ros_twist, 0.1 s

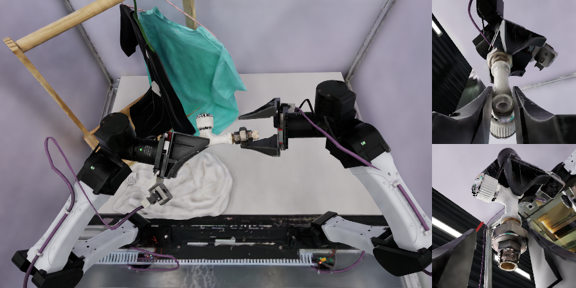R 145 -35 482, 11 97 -20, -66 -8 -75, 60. L 118 58 468, -19 -98 -2, 40 -6 -92, 23. Camera -164 7 970, 49 4 -87, 1 -100 -4

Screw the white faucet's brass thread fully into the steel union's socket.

right_twist: {linear: {x: -0.013, y: -0.017, z: -0.003}, angular: {x: 0.01, y: 0.02, z: 0.07}}
right_gripper: {position: 0.062}
left_twist: {linear: {x: -0.008, y: 0.003, z: 0.004}, angular: {x: -0.01, y: -0.03, z: -0.01}}
left_gripper: {position: 0.010}
